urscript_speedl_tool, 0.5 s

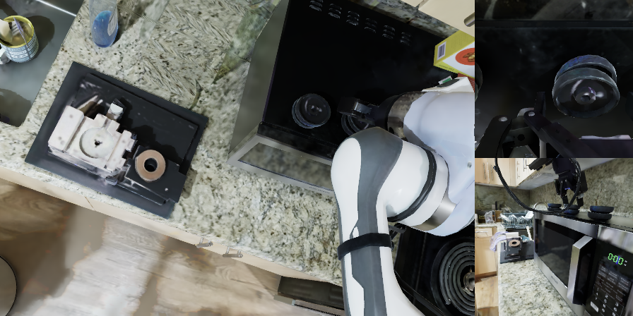R 410 680 253, 9 93 36, -97 0 25, 82. Camera 1006, 24 95 22, 97 -24 0

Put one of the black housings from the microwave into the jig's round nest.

speedl(in_tool([0.002, 0.000, -0.001, 0.00, 0.00, 0.00]), a=5)
rq_move(175)
